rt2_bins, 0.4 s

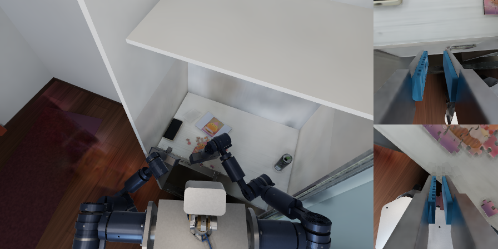R 426 -9 37, 12 14 -98, 32 -94 -10, 7. L 445 169 70, 43 -21 -88, -43 -90 1, 17. Camera -83 37 1326, 51 3 -86, 5 -100 -1

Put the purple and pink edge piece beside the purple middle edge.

0 135 136 131 142 115 187 255 128 128 128 128 128 128 212
